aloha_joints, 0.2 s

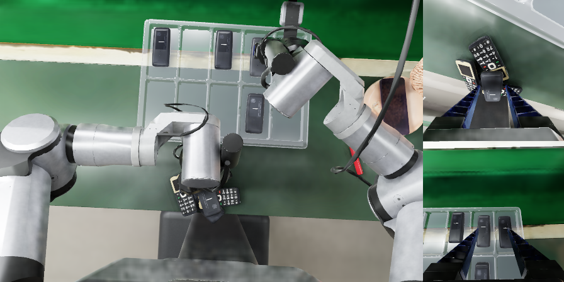R joints -46 -34 44 -93 -22 74 -34, 503 -146 100, 58 -1 -82, -1 -100 1, 67. L joints -55 28 -75 -105 67 85 -19, 143 16 46, -28 -1 -96, 36 -93 -9, 61. Camera 218 5 854, 5 0 -100, 5 -100 0
[-0.964, 0.481, -1.316, -1.828, 1.173, 1.489, -0.339, 0.59, -0.805, -0.598, 0.776, -1.622, -0.388, 1.297, -0.601, 0.65]

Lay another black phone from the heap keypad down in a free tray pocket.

[-0.960, 0.473, -1.324, -1.819, 1.166, 1.487, -0.341, 0.29, -0.802, -0.607, 0.769, -1.633, -0.397, 1.302, -0.603, 0.66]
